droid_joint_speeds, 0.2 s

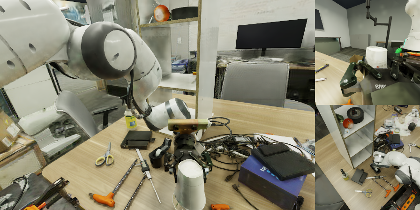R joints -1 71 -5 -73 -37 62 -25, 403 -215 194, -86 -51 1, -51 86 0, 72. Camera 118 -332 563, 74 54 -41, 56 -83 -7

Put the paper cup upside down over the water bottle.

[0.00, 0.02, -0.01, 0.02, 0.00, 0.00, 0.00, 0.00]
